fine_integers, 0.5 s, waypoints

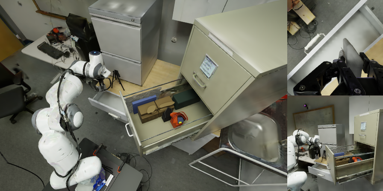R 560 313 183, -8 6 -100, 66 75 -1, 26. Camera 108 -350 1098, 49 28 -82, 50 -87 0
56033,31269,18280,-10809,-28500,-394,2632

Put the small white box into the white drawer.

56761,35418,4867,-11376,-28221,-618,0
